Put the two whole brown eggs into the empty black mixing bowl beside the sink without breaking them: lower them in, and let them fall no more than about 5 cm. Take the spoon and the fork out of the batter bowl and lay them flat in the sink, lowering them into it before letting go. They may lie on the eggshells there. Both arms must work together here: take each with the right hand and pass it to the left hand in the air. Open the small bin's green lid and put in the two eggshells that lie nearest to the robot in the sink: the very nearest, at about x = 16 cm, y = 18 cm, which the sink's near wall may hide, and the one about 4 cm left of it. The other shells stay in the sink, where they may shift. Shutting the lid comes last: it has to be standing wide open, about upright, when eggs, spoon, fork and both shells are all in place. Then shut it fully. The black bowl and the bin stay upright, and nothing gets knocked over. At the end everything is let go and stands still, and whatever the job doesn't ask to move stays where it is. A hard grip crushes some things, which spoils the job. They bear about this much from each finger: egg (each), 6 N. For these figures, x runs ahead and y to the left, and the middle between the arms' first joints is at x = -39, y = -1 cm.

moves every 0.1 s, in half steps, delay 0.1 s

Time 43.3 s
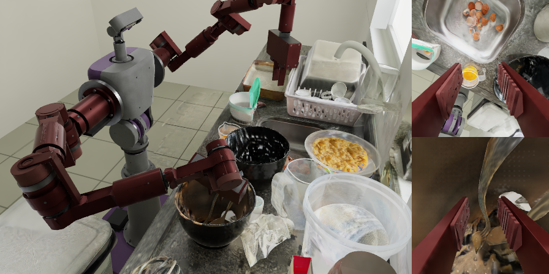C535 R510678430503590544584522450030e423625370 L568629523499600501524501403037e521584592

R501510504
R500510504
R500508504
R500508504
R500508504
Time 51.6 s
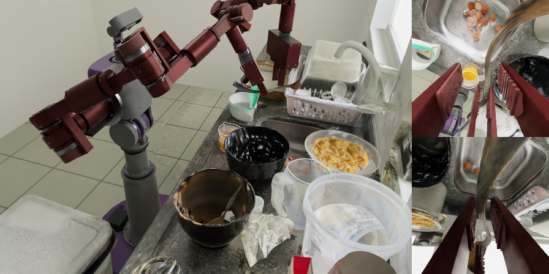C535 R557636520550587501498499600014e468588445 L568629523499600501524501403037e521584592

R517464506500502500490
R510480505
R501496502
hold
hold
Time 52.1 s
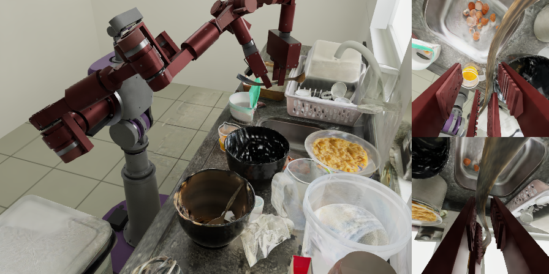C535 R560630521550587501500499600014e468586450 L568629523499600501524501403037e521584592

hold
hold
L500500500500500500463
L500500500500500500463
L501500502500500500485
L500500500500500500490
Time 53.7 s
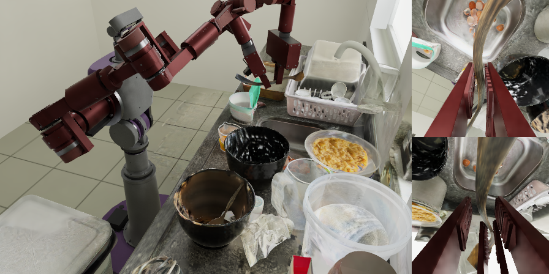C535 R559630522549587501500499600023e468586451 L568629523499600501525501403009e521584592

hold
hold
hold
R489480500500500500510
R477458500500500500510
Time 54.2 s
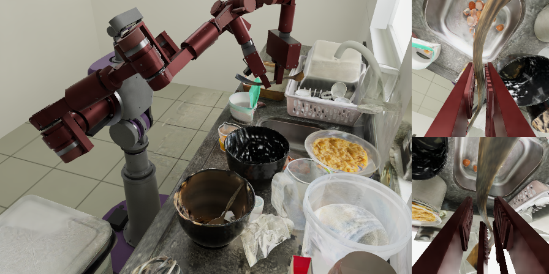C535 R558630522549587500500500600025e468586451 L568629523499600501525501403009e521584592

R462432501
R451412499
R470446500
R494486500
hold
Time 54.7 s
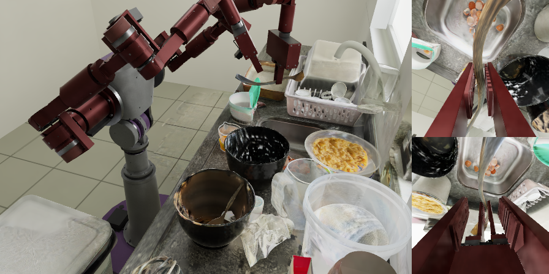C535 R550615522550587501499500600031e462579452 L568629523499600501525501403009e521585592

hold
L507514495498504501491e504504500
L524556478496510501491e512520493
L544610462495518504491e523542483
L555662454493526505491e531562475
L560702454491530503491e536574476
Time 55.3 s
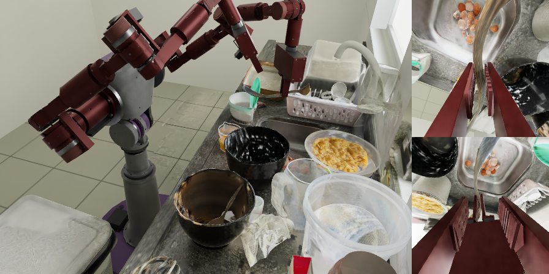C535 R550615522550587501499500600031e462579452 L576645518498600497514497401009e524591590

L559728463493532503491e537586473
L552740474492530501491e533598468
L543742490492528501491e529596474
L532722505495526498491e521592477
L521692516497522497491e515582484
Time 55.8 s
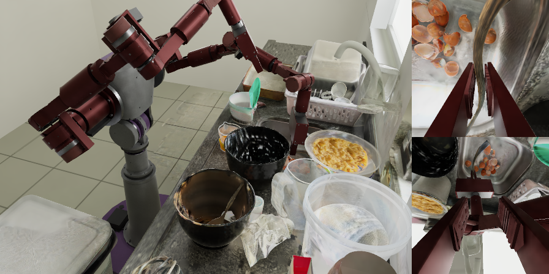C535 R550615522550587501499500600031e462579452 L590706510495599489484489402009e533613583

L513646519497516497491e510564488
L505586513499508498491e506538493
L500532506e500518496
L500506500
hold
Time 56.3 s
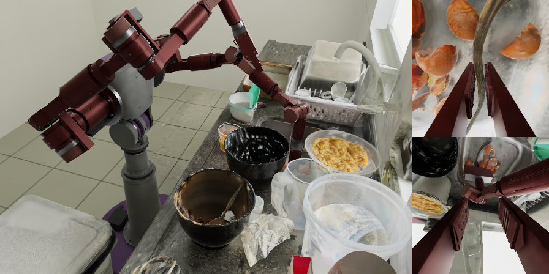C535 R550615522550587501499500600031e462579452 L592733513496599489474488404009e535625581

hold
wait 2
L500510500
L500518500
L500524500
L498528501e514532516
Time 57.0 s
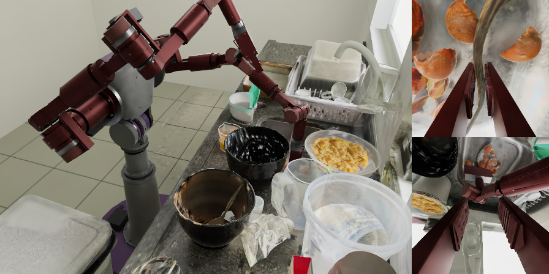C535 R550615522550587501499500600031e462579452 L592735513496599488474488404009e535626581

L500518500e517528523
L500518500
L498524501
L498518501
L500506500500500500515e509516512
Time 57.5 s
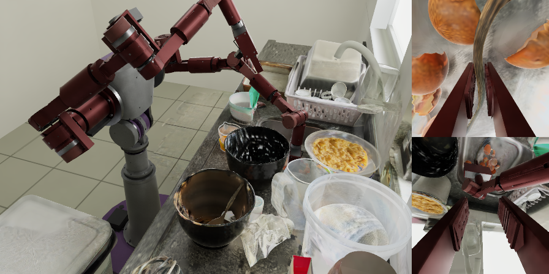C535 R550615522550587501499500600031e462579452 L592740512496599488473487404009e537632583

L501502502500500500515e507512512
L501502504500500500506
hold
hold
hold
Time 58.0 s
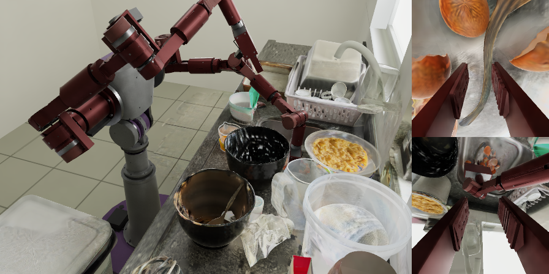C535 R550615522550587501499500600031e462579452 L592741513496599488474488404024e538633584

L500486500
L500472500
L500450500
L501436502
L507414506e507458525
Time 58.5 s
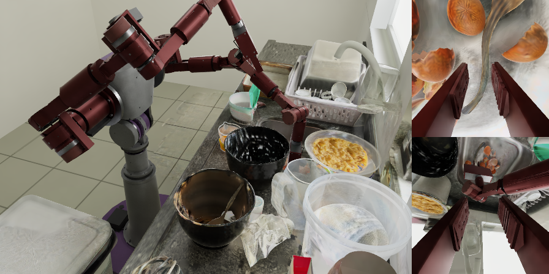C535 R550615522550587501499500600031e462579452 L592734513496599488473488404024e538629586

L505402509e507454530
L504396511
L504394511
L495396510502494499500
L485398510503488501500
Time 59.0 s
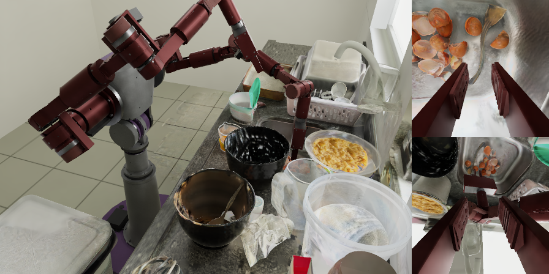C535 R550615522550587501499500600031e462579452 L592708516496599489475488404024e538614592

L476398511504484499512
L469398509504480499512
L467396508504482499500
L469398509504482499500e478448517
L467400510504480500500e480456516
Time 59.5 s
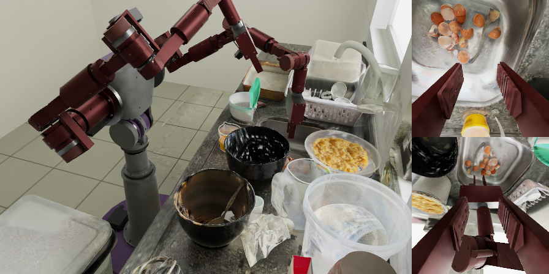C535 R550615522550587501499500600031e462579452 L585681519498600492491492401036e532597596

L466402511504480500500
L467400508506480498500
L467400508506482498500
L467400510504482499500e475470501
L467400508504480500500e478476499
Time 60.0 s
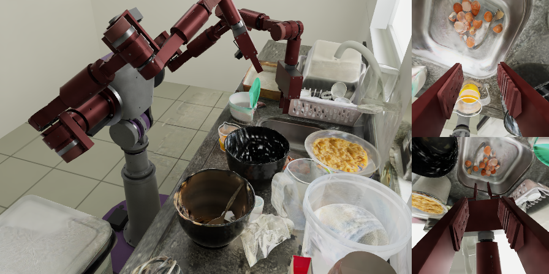C535 R550615522550587501499500600031e462579452 L577657522499600497509497400036e525586597

L465402509504480500500
L465404509504480499500
L481444505502490499500
L496486500
hold
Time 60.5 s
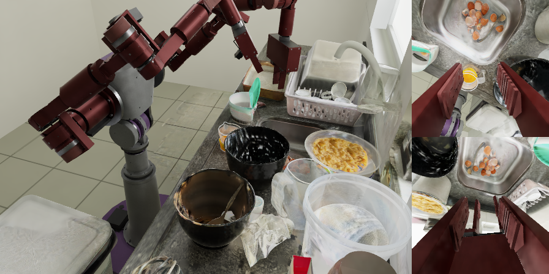C535 R550615522550587501499500600031e462579452 L569633524500600500525500403036e518580595

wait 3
R501500497e499500498
R502500489502506499500e499498492
R502500476506512500500e497498482
R503500463509518501500e496498472
R505500451513524501500e494498466
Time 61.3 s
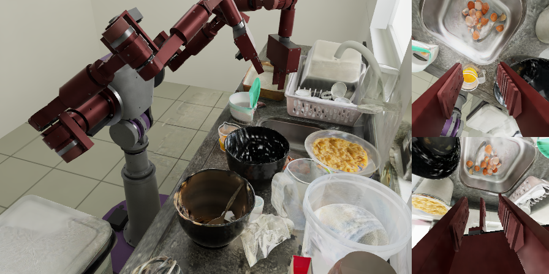C535 R551615518550587500506497600031e462579449 L569633524499600500525500403036e519580594

R506502442516528503500e490498457
R505504432518534502500e488498451
R502508425520538503500e486498445
R501510416520540503500e482500441
R499512411523544504500e479502437
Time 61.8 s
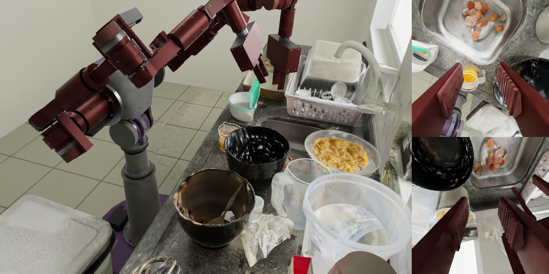C535 R552616501548588499537481591031e459578436 L569633524499600500525500403036e519580594

R495516406526548505500e475504433
R489520402526550505500e472506429
R484526399526552505500e469508428
R481528396526554507500e465510428
R477532400526554507500e461512429
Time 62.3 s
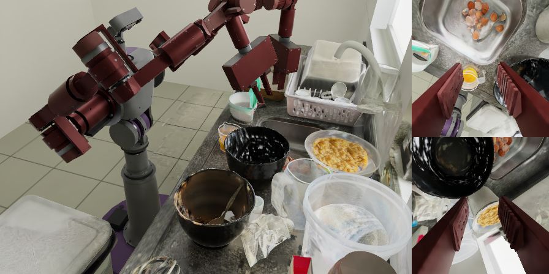C535 R549621475543590499575465556031e451580418 L569633524499600500525500403036e519580594

R474536401528556507500e459514430
R467540406529556508500e455516431
R464542409527556509500e455518438
R462542414525554510500e455520442
R457542420526552512500e454520445
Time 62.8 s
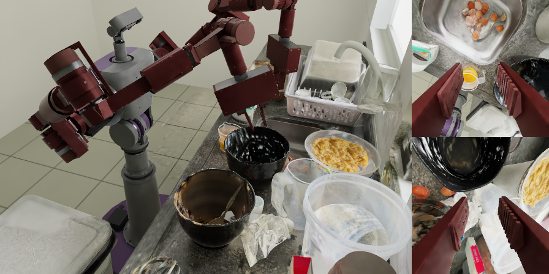C535 R541631452536593501593464505031e441583402 L569633524499600500525500403036e519580594

R456544429524552512500e455520448
R457544437521550511500e455522453
R458542443521544509500e454522455
R459538447521542509500e455520459
R461536457519538510500e460518468
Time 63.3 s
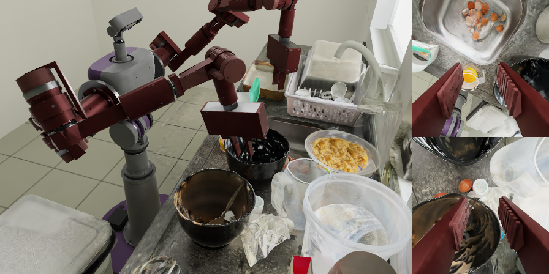C535 R529643432528596507584480450031e429589388 L569633524499600500525500403036e519580594

R464532466514532510500e467518474
R471528473512528508500e473516478
R476522477511522507500e476512481
R481516484508514504500e481508488
R490508491503508501500e489504493
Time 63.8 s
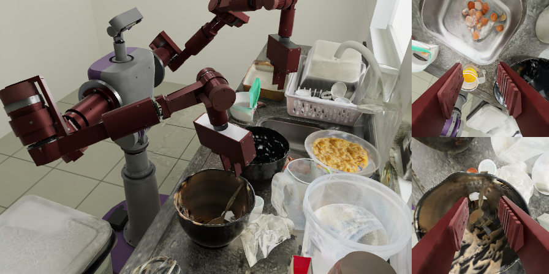C535 R520651424523597512569493428031e421593381 L569633524499600500525500403036e519580594

R497502497e497502499
hold
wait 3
R510532503500504500500e508508499
R523590511500508500500e521524494
R522602513501506502500e525528493
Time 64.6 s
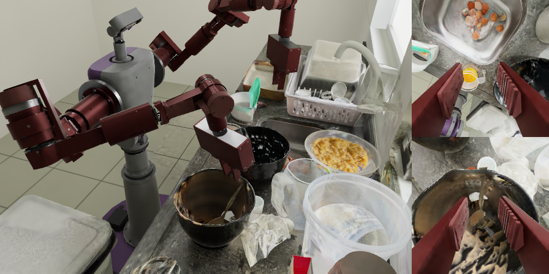C535 R521657424524596512565494424031e420594380 L569633524499600500525500403036e519580594

R509552507e514514497
R503510501
hold
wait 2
R501508502
R503514501
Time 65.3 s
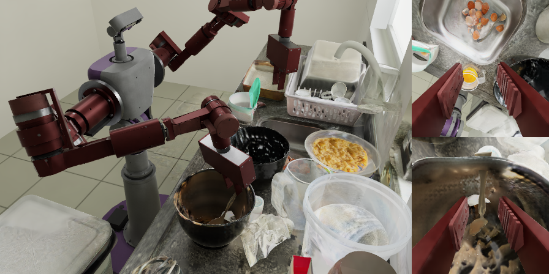C535 R523668425523597512563495423031e423598379 L569633524499600500525500403036e519580594

R503514501
R501508502
R501508502
R503510501
R503512501
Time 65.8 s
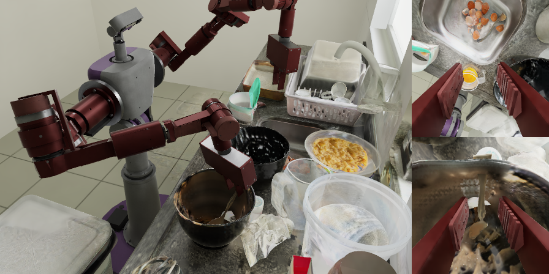C535 R524670425523596512563495423031e423598379 L569633524499600500525500403036e519580594

R503510501500498500500
R503508501
R502508499
R500506500
R501506502
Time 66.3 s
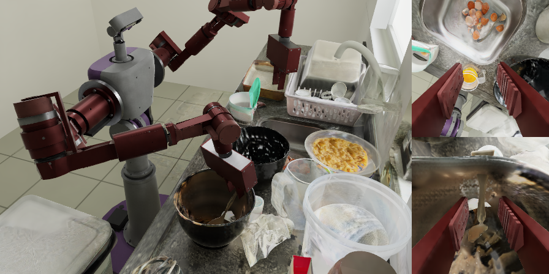C535 R524672426523596513564495423031e424599379 L569633524499600500525500403036e519580594

R503506501
R502506499
R500506500
R500504500
R501504502
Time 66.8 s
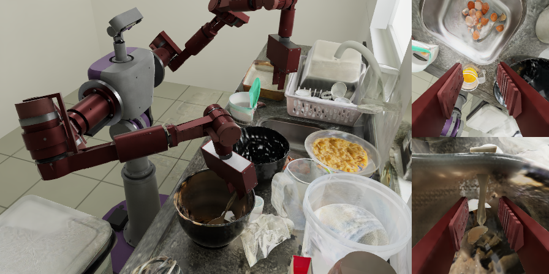C535 R525673426523596513564495423031e425600379 L569633524499600500525500403036e519580594

R503506501
R502506499
R500504500
R500504500
R500504500
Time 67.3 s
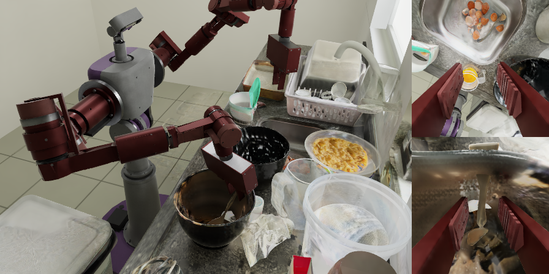C535 R525675426523596513564495423031e425600379 L569633524499600500525500403036e519580594

R501504502
R503504501
R502504499500498500469
R500502500500498500469
R500500500500500500491
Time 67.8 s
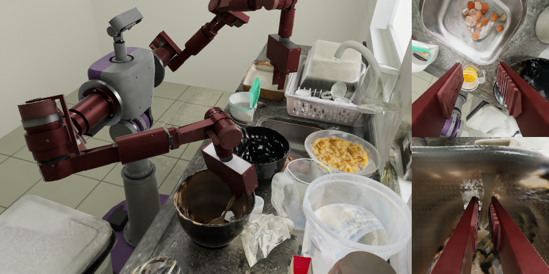C535 R525676426523597513564495424009e425600379 L569633524499600500525500403036e519580594

R500500500500500500493
R500500500500500500493
R500500500500500500493
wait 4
R494492496
R491482493
R490472491
R489466489
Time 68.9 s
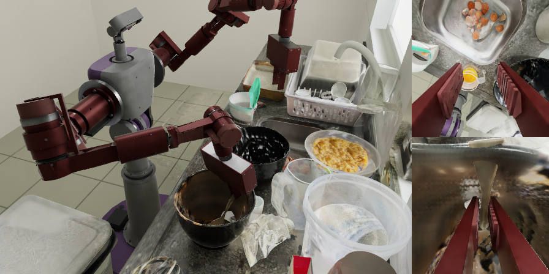C535 R524674426522597512565495424008e425599379 L569633524499600500525500403036e519580594

R499440496
R508416505
R513406506
R513408512
R512406510
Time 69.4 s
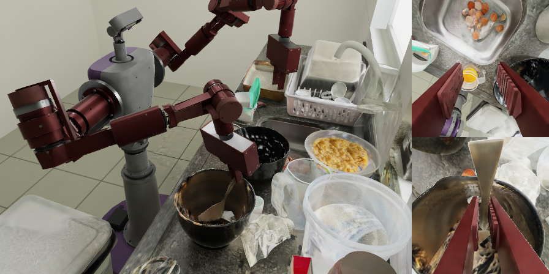C535 R525655425522597513564495424008e425594382 L569633524499600500525500403036e519580594

R514406510
R515406512
R514406510
R507448508
R503488503
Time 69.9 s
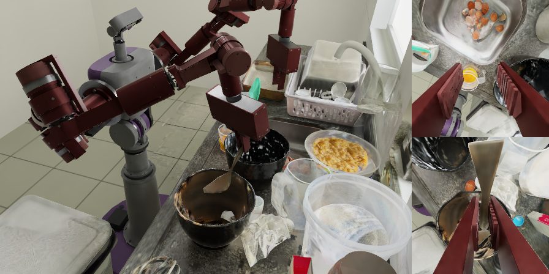C535 R528630427523596513564495424008e429586390 L569633524499600500525500403036e519580594

hold
hold
R501500502500498500493e500500500
R505500507497494499493e503498503
R509502514494486496493e507498508
R514502520492478495493e512496510
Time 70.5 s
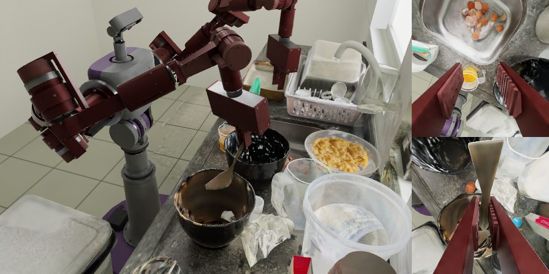C535 R529629428524596512567493426008e430585392 L569633524499600500525500403036e519580594

R519502527492474495493e518496515
R524502536489468493493e521496518
R526502541486464492493e523494521
R528504547484458491493e526494524
R530504553483454489493e527494526
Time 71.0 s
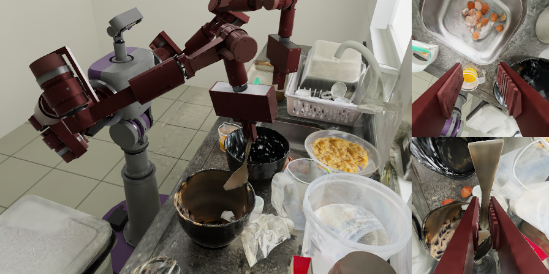C535 R535630437526596509585481451008e435584396 L569633524499600500525500403036e519580594

R532506558481450490493e530494529
R532506563479446491493e532496533
R531506567479444491493e532496535
R532508574479442489493e532496535
R531510576479442489493e531496538
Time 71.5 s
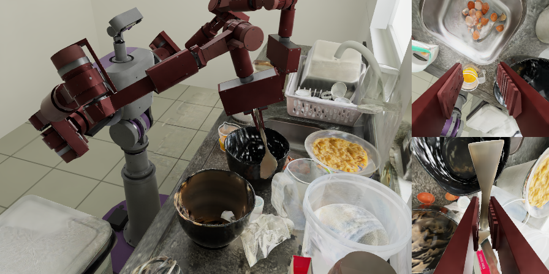C535 R544632454532595506595468504008e444582405 L569633524499600500525500403036e519580594

R527512579477440489493e532498539
R526512582474438488493e532500541
R524512583474438488493e531500542
R519512587477440489493e529500543
R518514587477440489493e529502543
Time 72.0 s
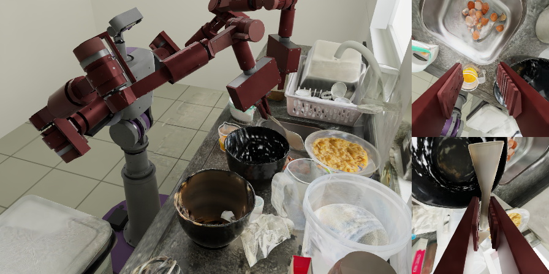C535 R551635475539592505571466562008e452582415 L569633524499600500525500403036e519580594

R514514584477442489493e527502543
R512514583477444489493e526502541
R509514582477446489493e524504542
R506514579479450491493e521504539
R504514573482452492493e520504535
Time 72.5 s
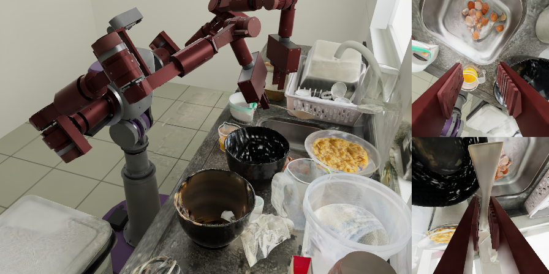C535 R555638498544589508523480595008e459582426 L569633524499600500525500403036e519580594

R501512566482456492493e516504532
R499512560482462492493e516504530
R499510554486466492493e512504527
R498508546489472493493e510504520
R498508535490478495493e509504518
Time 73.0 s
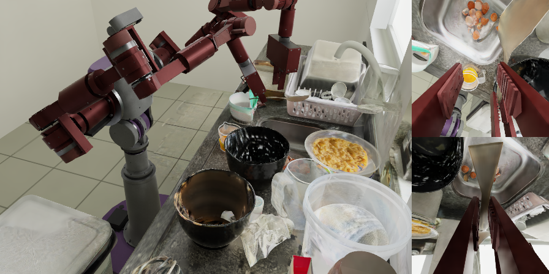C535 R555641514547587512485495599008e463583434 L569633524499600500525500403036e519580594

R499506526492484496493e505502513
R499502515497492497493e503500507
R500500506e501500502
hold
hold
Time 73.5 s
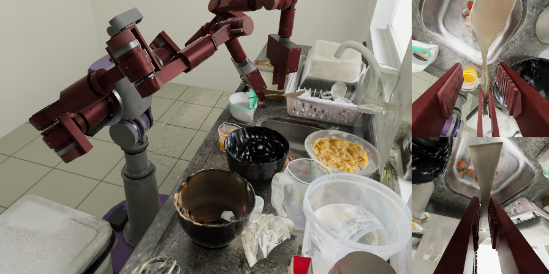C535 R555642519548587512476500597008e464584437 L569633524499600500525500403036e519580594

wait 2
R503492503
R508482504
R511472507
R514466510
R517464511
R517464511
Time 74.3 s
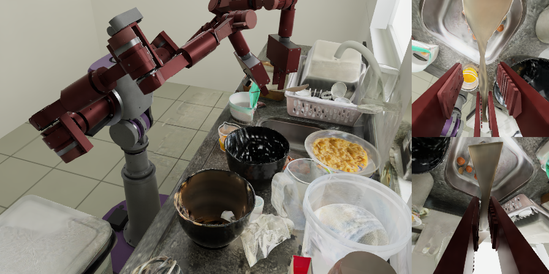C535 R558636520548587513475500597008e464583440 L569633524499600500525500403036e519580594

R507480508
R501496504
hold
hold
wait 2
L500500500500500500464
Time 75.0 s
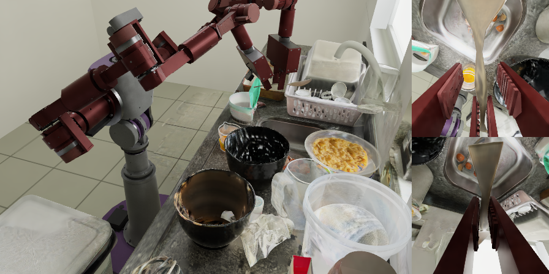C535 R559633521549587513475500597008e465583444 L569633524499600500525500403036e519580594

L500500500500500500464
L500500500500500500486
L500500500500502500491
L500500500500500500491
L500500500500500500491
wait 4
R500500500500500500514
R498500501500500500513
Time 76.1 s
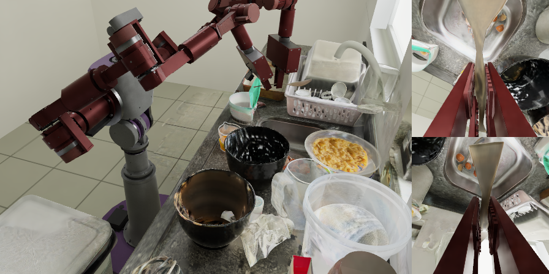C535 R559633522548587513475500597012e465583444 L569633523499600500525500403010e519580594

hold
hold
hold
hold
R490480495501500502538
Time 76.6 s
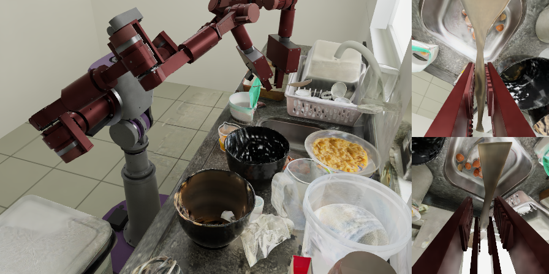C535 R559633522548587513475500597021e464582444 L569633523499600500525500403009e519580594

R478460493500500500538
R462432491500500500516
R452412486
R472446493
R493484498
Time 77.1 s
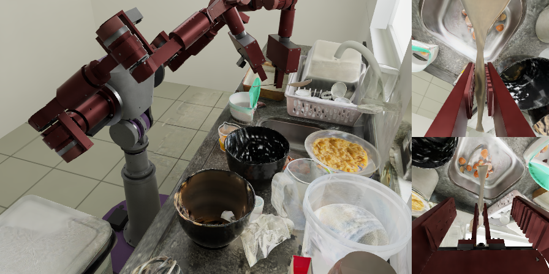C535 R551619521547587513474500597059e460577443 L569633523499600500525500403009e519580594

hold
hold
L508512504e503502503
L531544508501500497491e514508510
L559588514500498496491e527518516
L578630526500496496491e540528526
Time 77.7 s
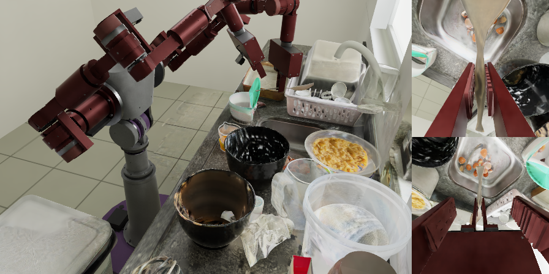C535 R550617521548587513474500597059e459576443 L573640524501600500525500403009e521582596

L586666543e548538531
L580694560501500497491e553544538
L563710572e552548542
L544714584e551552541
L521708590501502504491e547554540
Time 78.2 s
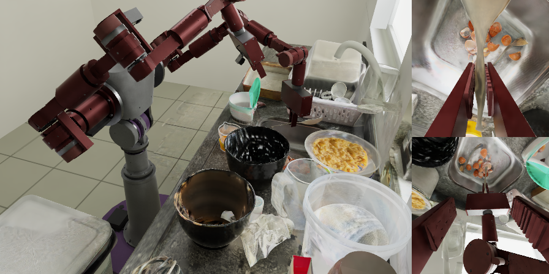C535 R550617521548587513474500597059e459576443 L593689538504600500527499404009e533592605

L496690591500502506491e541552536
L483658579500502506491e532544533
L478616562500502506491e524536525
L484570538e512520515
L495526515e505506507
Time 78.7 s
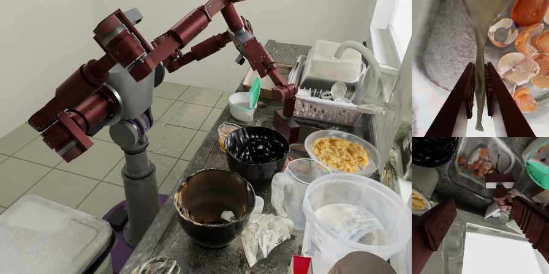C535 R550617521548587513474500597059e459576443 L591731558499600501525501403009e542603613

hold
hold
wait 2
L500508500
L500518500
L500524500
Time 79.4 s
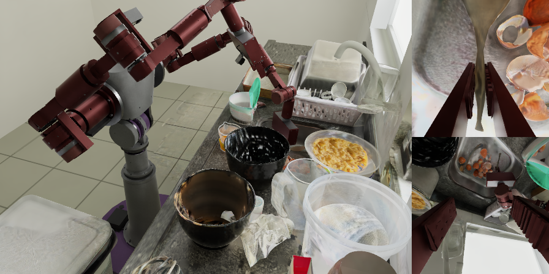C535 R550617521548587513474500597059e459576443 L591734559499600500525501403009e543604613

L500528500
L500516500
L498516501
L498524501
L500518500
